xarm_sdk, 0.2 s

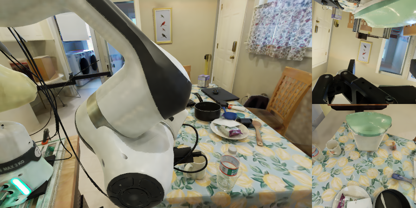R 493 -123 340, 50 84 -20, -86 46 -19, 84. Camera 313 -523 577, 33 84 -43, 92 -40 -6
arm.set_servo_cartesian([492.7, -122.7, 339.7, -136.7, 73.7, -76.1])
arm.set_gripper_position(846)

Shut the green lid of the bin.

finish()
